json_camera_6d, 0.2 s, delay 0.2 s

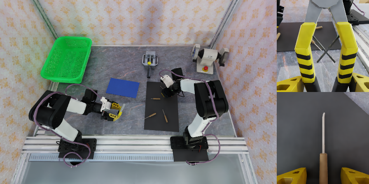R 186 -1 1049, -24 17 96, 80 -53 30, 34. L -113 117 908, 97 23 9, -15 85 -50, 45. Camera 928, -1 -49 -87
{"right": {"position": [0.186, -0.001, 1.049], "rotation": [-0.553, -0.833, 0.008, 0.797, -0.527, 0.295], "gripper": 0.034}, "left": {"position": [-0.113, 0.117, 0.908], "rotation": [0.193, -0.472, -0.860, -0.153, 0.851, -0.502], "gripper": 0.045}}

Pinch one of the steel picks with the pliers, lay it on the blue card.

{"right": {"position": [0.186, 0.001, 1.050], "rotation": [-0.553, -0.833, 0.015, 0.797, -0.524, 0.299], "gripper": 0.000}, "left": {"position": [-0.113, 0.117, 0.908], "rotation": [0.193, -0.473, -0.860, -0.154, 0.851, -0.503], "gripper": 0.058}}
